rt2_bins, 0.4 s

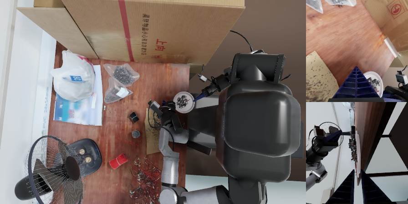R 89 -136 9, 84 54 -4, -4 -3 -100, 17. L 279 -113 76, 19 -62 -76, -58 -70 42, 0. Camera 340 -24 1163, 0 -7 -100, -100 -7 0

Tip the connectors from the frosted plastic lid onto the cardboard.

0 129 128 128 129 128 128 242 178 182 151 150 109 152 223
